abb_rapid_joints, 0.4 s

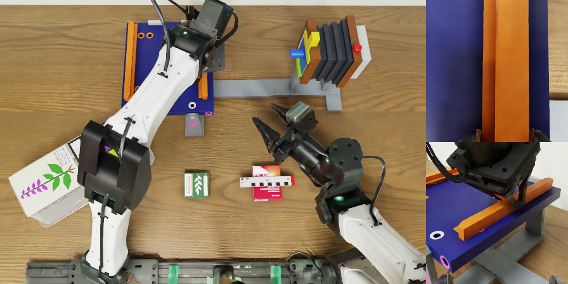R joints 16 67 18 43 -26 -4, 316 -84 211, 74 66 -9, 67 -74 -1, 44. L joints -26 122 112 -51 -12 -24, 490 51 151, 50 -1 -86, 2 -100 2, 21. Camera 22 31 890, 33 -1 -94, 0 -100 1
T_ROB_R: MoveAbsJ [16.3,66.7,18.3,43.3,-26.1,-3.9], vmax, fine, tool0;
T_ROB_R: g_MoveTo 43.5;
T_ROB_L: MoveAbsJ [-26.3,122.5,111.6,-50.6,-11.5,-24.3], vmax, fine, tool0;
T_ROB_L: g_MoveTo 20.7;

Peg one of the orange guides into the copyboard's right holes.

T_ROB_R: g_MoveTo 44.1;
T_ROB_L: MoveAbsJ [-26.3,122.5,110.7,-50.0,-11.5,-24.3], vmax, fine, tool0;
T_ROB_L: g_MoveTo 33.6;
